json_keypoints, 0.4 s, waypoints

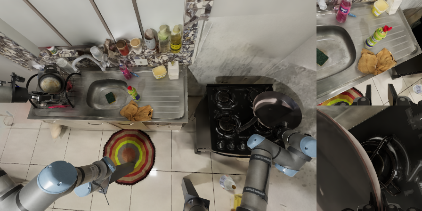R 613 -700 162, 39 -5 -92, -90 17 -40, 10. L 462 556 439, 34 -47 -81, -20 -88 43, 25. Camera 349 -131 1118, 26 16 -95, 24 -97 -10
{"right": {"points": [566.1, -693.2, 272.3, 626.9, -702.1, 168.1, 599.9, -697.1, 156.3]}, "left": {"points": [421.3, 612.7, 536.3, 457.9, 536.0, 448.7, 467.1, 575.7, 429.3]}}

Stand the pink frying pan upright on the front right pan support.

{"right": {"points": [504.4, -708.2, 185.9, 573.7, -713.7, 87.6, 556.6, -710.2, 77.4]}, "left": {"points": [421.3, 612.8, 536.4, 457.8, 535.8, 448.9, 467.1, 575.9, 429.3]}}
